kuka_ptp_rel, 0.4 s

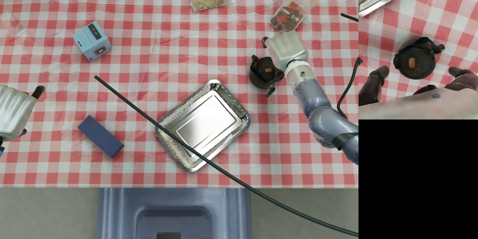R joints 35 -86 37 -80 -33 30 -75, 493 -277 88, 1 1 -100, 97 25 1, 93, tips 1 76 137, -9 157 143, -16 91 88, -32 91 75, -50 89 66. L joints -24 -58 8 -114 76 75 50, 330 334 176, 19 -9 -98, 89 -41 21, 93, tips 14 72 134, 26 152 141, 27 87 81, 43 82 71, 59 85 60. Camera 156 -7 862, 22 -1 -98, 0 -100 2

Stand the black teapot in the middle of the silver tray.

R: PTP_REL {A1 -1.55, A2 -6.83, A3 1.92, A4 8.19, A5 -9.42, A6 -3.25, A7 4.16}
R: GRIP(99.0)
L: GRIP(99.0)
